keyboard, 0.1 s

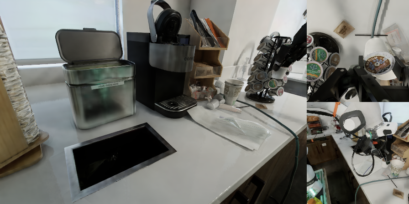R 521 107 606, -9 94 34, -94 3 -34, 49. Camera 329, 2 42 91, 100 -4 0

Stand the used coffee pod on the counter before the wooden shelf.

> d3 f7 s1 x40
